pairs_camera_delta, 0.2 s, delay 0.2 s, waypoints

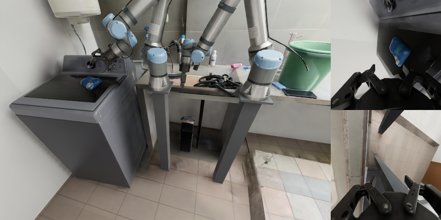R 124 -171 1004, -10 93 35, -5 35 -94, 87. L -457 -286 886, -84 47 27, 52 57 63, 87. Camera 540, -4 -78 -62

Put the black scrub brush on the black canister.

R: position x=+5 y=-108 z=+30 rotation rx=-9.5 ry=-0.3 rz=+9.2 grip=+1 | L: position x=-1 y=+1 z=+0 rotation rx=+0.0 ry=-0.1 rz=+0.4 grip=-1
